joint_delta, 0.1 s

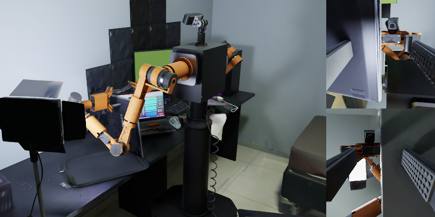R joints 131 -100 -128 -92 58 54 63, 347 245 373, 20 97 -17, -4 -16 -99, 60. L joints -99 -68 73 -113 -115 101 -36, 347 267 370, -5 -100 -8, -1 -8 100, 73. Camera -800 1445 897, 55 -76 -34, -81 -59 0

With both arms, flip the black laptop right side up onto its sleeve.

R505499499497487521516481 L497503486516494519501500
